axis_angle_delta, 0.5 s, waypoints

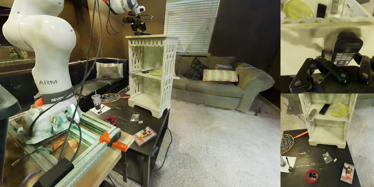R 798 58 749, 52 -4 -85, 16 99 6, 71. Camera -204 -507 674, 79 45 -41, 49 -87 0

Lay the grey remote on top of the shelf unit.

position: 0.2 0.4 1.0; rotation: 0.35 -0.55 0.75 0.8; gripper: 7.3
